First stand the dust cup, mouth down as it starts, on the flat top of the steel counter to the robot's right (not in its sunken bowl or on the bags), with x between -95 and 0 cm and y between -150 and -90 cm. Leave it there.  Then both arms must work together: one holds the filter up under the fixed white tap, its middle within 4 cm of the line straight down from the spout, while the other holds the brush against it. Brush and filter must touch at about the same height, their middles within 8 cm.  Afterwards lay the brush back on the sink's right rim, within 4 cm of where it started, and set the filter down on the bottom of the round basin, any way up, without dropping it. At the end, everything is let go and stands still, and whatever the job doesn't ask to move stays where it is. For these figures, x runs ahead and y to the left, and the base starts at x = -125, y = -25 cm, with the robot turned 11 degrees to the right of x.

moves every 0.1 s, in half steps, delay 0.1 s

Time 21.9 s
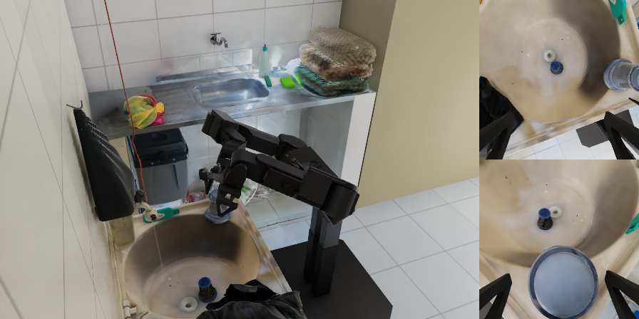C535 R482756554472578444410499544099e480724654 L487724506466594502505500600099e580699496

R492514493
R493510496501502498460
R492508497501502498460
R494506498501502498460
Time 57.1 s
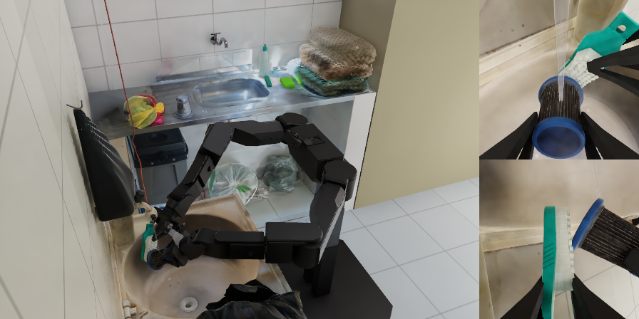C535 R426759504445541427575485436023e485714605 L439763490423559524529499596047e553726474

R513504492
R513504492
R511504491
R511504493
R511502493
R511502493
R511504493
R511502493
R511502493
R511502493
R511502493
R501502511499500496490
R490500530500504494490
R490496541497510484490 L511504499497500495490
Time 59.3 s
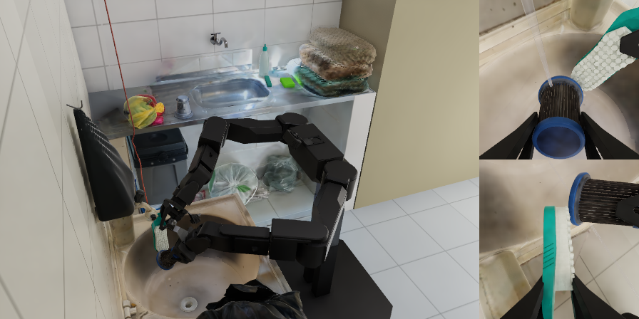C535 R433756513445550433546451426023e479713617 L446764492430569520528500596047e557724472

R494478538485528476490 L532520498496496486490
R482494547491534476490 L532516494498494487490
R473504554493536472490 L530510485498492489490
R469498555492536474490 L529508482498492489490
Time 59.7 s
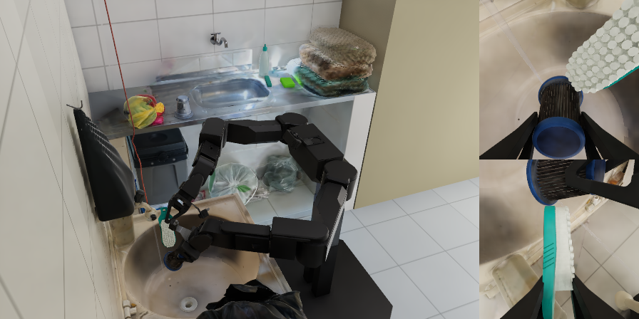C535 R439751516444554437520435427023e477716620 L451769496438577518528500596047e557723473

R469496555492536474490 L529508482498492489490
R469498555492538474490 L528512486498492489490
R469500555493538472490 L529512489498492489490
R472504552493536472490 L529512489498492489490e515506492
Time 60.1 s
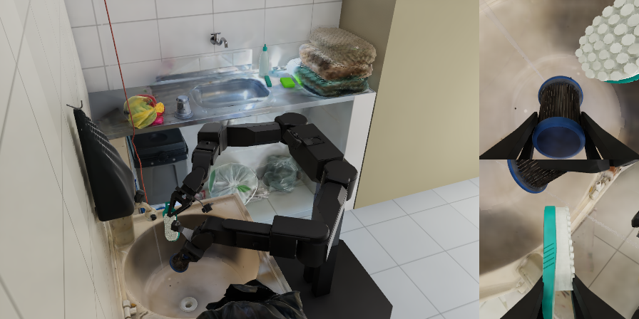C535 R442748520442558443497428430023e476720621 L455771497444581516526500597047e557722473

R470504551493536472490 L527510488498494489490e513506494
R478508547493534470490 L523512489497494491490
R479508544493534472490 L525520487498492489490
R482508540493534472490 L524524491498492487490
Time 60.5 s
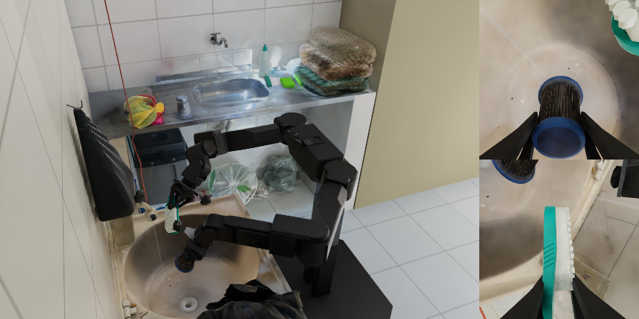C535 R442746526442565450469426440023e474728623 L458773499450586513524500597047e557722472

R487510540494532473490 L523524493498492487490
R485512539494532475490 L523528495496494486490
R485512537492532474490 L521528501499496485490
R483516537491532478490e492504531 L518528502499496485490
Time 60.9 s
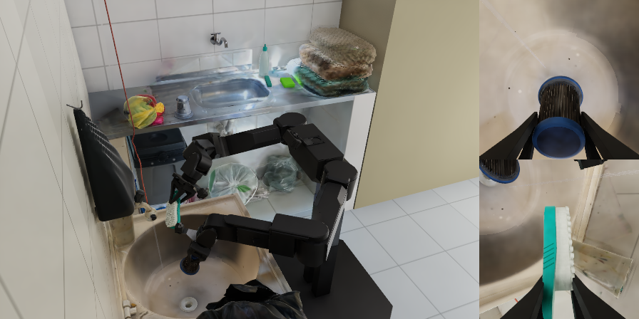C535 R443744531445571456444430456023e473734623 L462776499456589509521500598047e557722473

R483514537489532482490e490496537 L517528499498494487490
R473518550495534490490 L518532498498494487490
R466516550489536490490 L516534497499496485490
R475522542487534487490e490512541 L516534495497494484490
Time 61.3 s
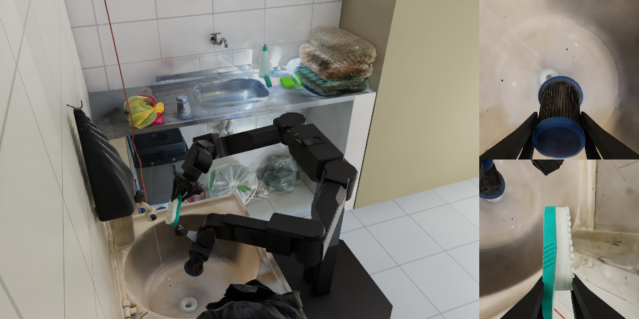C535 R445744534447575460424437482023e472736627 L464781502465593507520500598046e554723474

R475526542488534485490e490504541 L513532492497492484490
R468522550492534491490 L513530492498494487490
R472514545491534490490 L513532492498494487490
R478522541489534488490e492494537 L513536487499492485490
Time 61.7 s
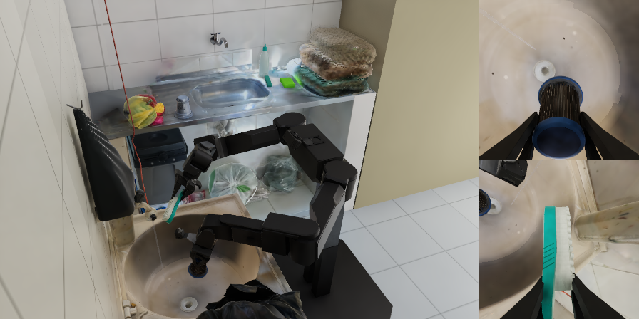C535 R444746538447576462416446508023e471739630 L466787504473596505520500598046e551723475

R475524544491534489490 L509536486499492485490
R469520549492534493490 L508536484499492485490
R473514544489534490490 L508534484499490485490
R475518542491534489490e495472532 L508536482498490487490
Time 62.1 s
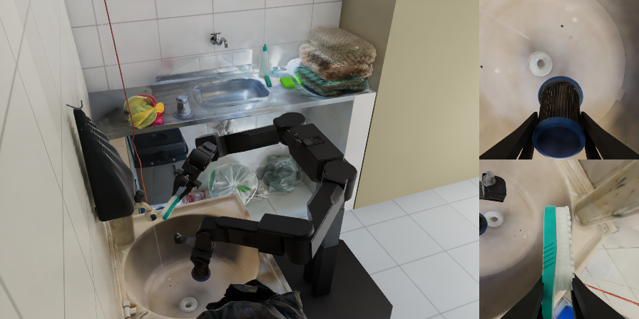C535 R444749542448577464415459534023e471739634 L467792505482598504519500598046e547725477

R473516544491536490490e496470530 L508536484498492487490
R468504546491536497490 L510536484497492484490
R469504542489534496490 L508536484497490484490
R464518537487534496490 L507536485498492487490
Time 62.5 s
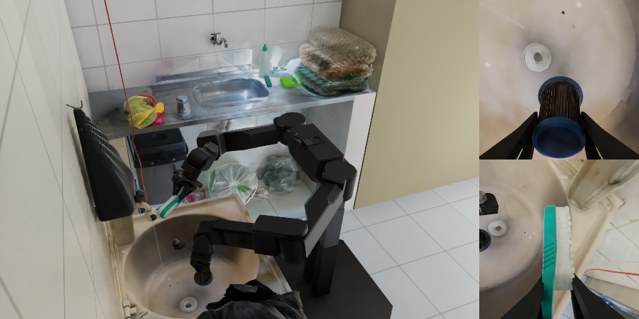C535 R443751546449579467422474557023e470737636 L468798506491600502517500599046e543727479

R460532537486536497490e497494520 L508536482498492487490
R459552535486536497490e498500518 L509536480497490484490e478496516
R454554537492536504490 L506536481497490484490e475494519
R451548532488536504490 L503540478494494492490
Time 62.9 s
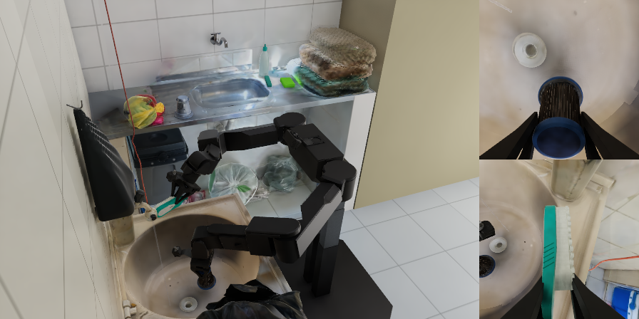C535 R441755548445577468435485575023e470737636 L469805507499600502514498599046e539728482

R457560528487534500490 L497534478498494499490
R468550521496522501490e499504502 L504526476499494497490
R474540514499516502490e500490500 L506530481499494497490
R466524520499518508490 L504526482
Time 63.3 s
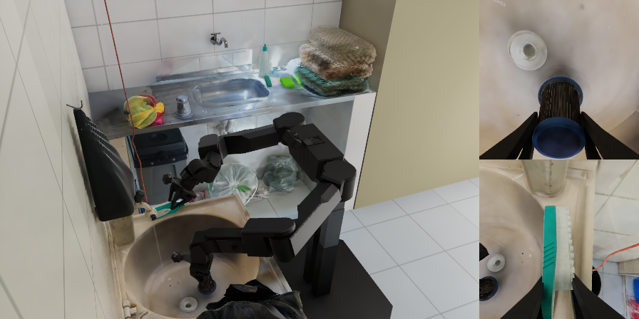C535 R437764550440574470453497588023e470744635 L469812506503600500514499599046e535730484

R464514519496518507490 L505528480
R471520518499512502490 L506522481e497500503
R475528517504510501490e499494504 L505516479e497496503
R472526520504510501490e498490506 L507512479
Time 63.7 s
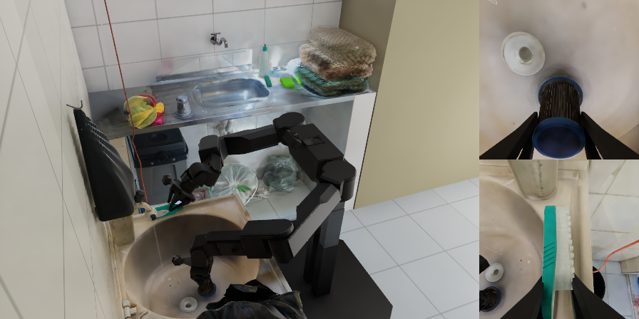C535 R435765550436571471458500591023e471744634 L469816507502600500514499599046e534732485

R472522520507508504490 L499506478
R468510521503508505490 L501508479
R470518519503508503490 L502510482
R472520520504508501490 L502508482
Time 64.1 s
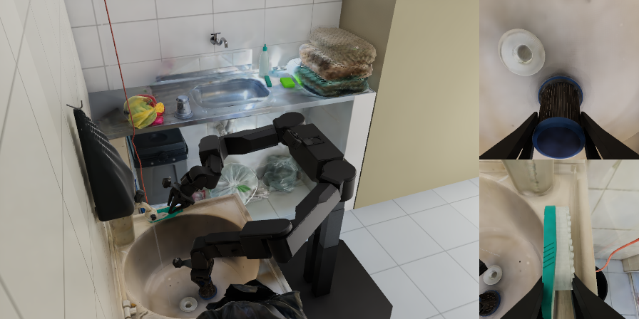C535 R434769550435571472461501592023e471745634 L469818506503600500514500599046e533732486

R475520519504508501490 L504508482
R477514518506506502490 L504506482
R477508518505504504490 L504504482
R475508519505504504490 L505502480
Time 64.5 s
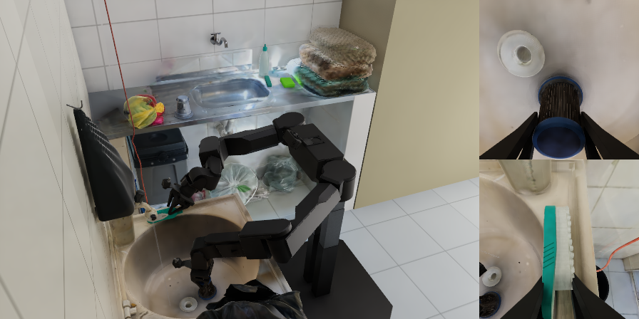C535 R434770550435571472462502593023e471746634 L469819506503600500513500599046e533732486

R477508520506504502490 L503502484
R477510520506506502490 L504500487
R479508518504506501490 L503500491
R485506514 L505500491
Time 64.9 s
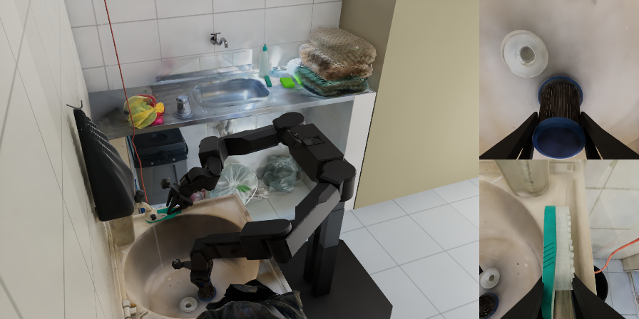C535 R433770551434570473463501593023e471746634 L469819505503600500513500599046e533733486

R490506511 L504500493
R492504510 L502500494
R496502507
hold
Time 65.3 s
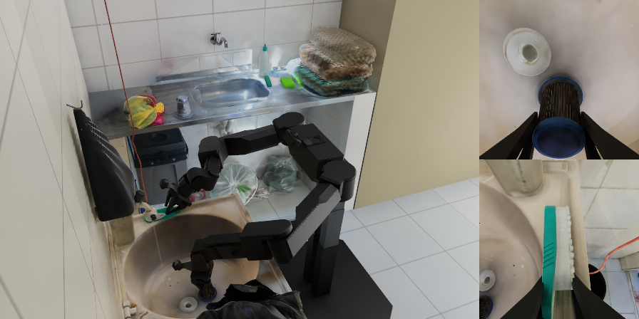C535 R432771552434571475464500593023e471746634 L469819504503600499512500599046e534733486

hold
hold
R499498502500500500540 L500500500500500500540
R499498502500500500540 L500500500500500500540
R499498502500500500540 L502498501501500498540
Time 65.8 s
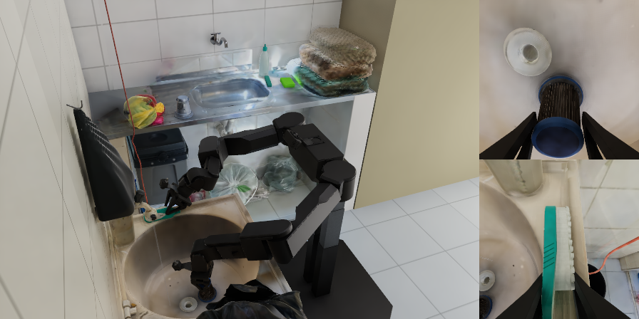C535 R431771552434571475464500593037e471746634 L469820504503600499512500599060e534733486

R501498498500500500540 L499494502500500500530
R501498498500500500538 L496494501501500503515
R501498498500498500525 L497492501502500501507
R501498498500498500509 L499494502
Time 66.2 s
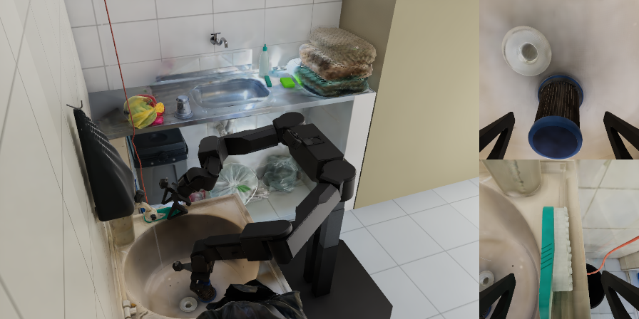C535 R431771553434571475465500594094e471746635 L470820504503600500512500599098e534733486

L498496499
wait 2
R515468505 L499458502
R528438510 L499418502
R533404509500492506500 L496388499
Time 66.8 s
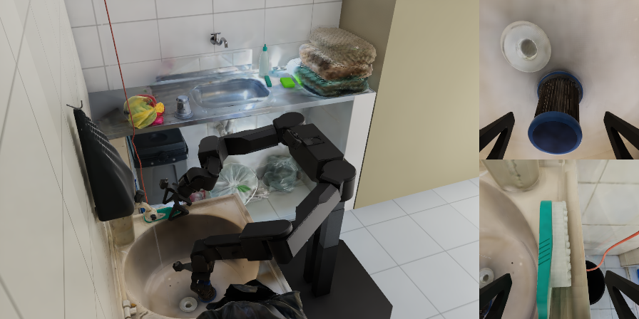C535 R433772554436573477466500594099e471744635 L471817504506600500511500599099e534731485

R533382503497486509500 L493382502
R536392506497480508500 L498392506
R537404508499478504500e502414539 L498396506
R525430506496486505500e504434527 L499432504
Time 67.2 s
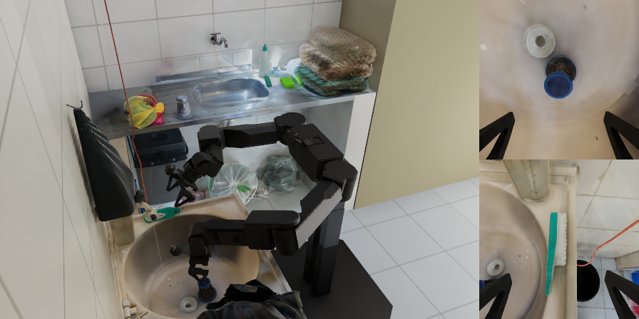C535 R439757556438573471458500591099e470733639 L470796503505600500511500599099e538721484

R505444504498494512500 L497470503
R508484496 L503498503
R508494496 L505504504
R508494496 L505504504
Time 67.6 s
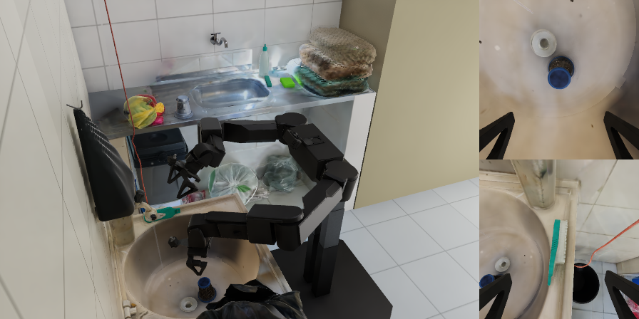C535 R440749557437570468454500589099e470726642 L469789503503600499511500599099e540717484

R508494496 L505504504e499492502
R506494496 L503504503
R505494497
R503496497
R503496497 L499496504
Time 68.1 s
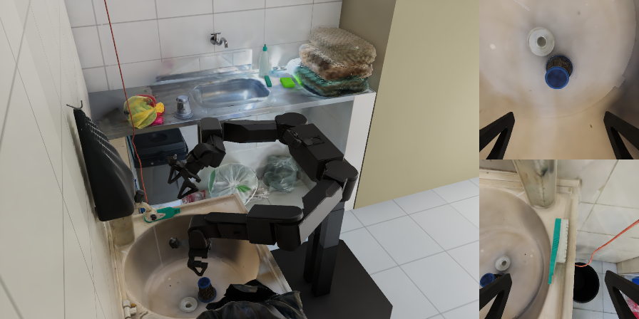C535 R441749557437571467454500589099e470726642 L470790504504600500511499599099e540717484

R501496498 L499496502
R500496500
R500496500
R500494500
R500496500 L498496499
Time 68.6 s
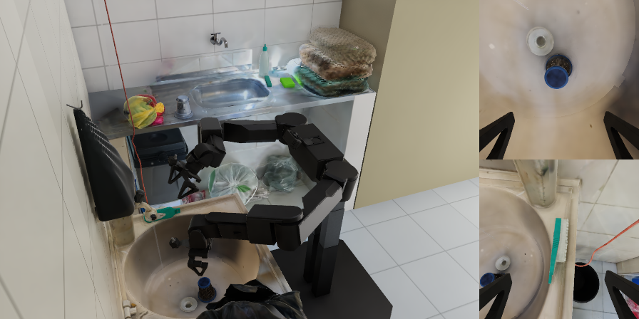C535 R441749556437571467454500589099e470726642 L470790504504600500511499599099e540717484

R500496500 L498496499
R501496498
R500496500
R500496500
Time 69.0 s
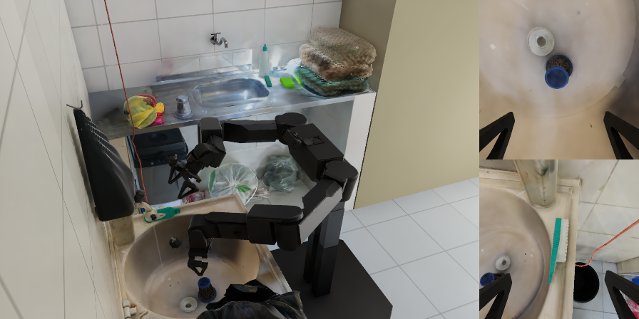C535 R441749556437571467454500589099e470726642 L470790504504600500511499599099e540716484

R500496500
hold
hold
hold
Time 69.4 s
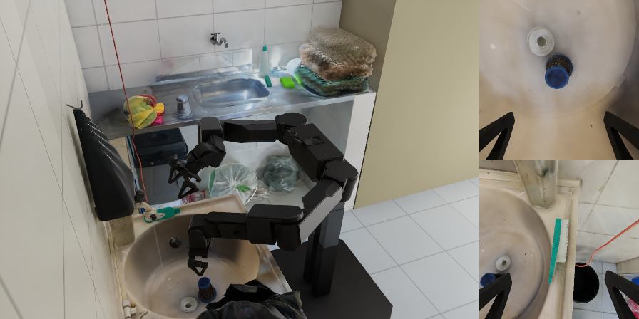C535 R441749556437571467454500589099e470726642 L470790504504600500511499599099e540716484

hold
hold
hold
hold
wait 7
done
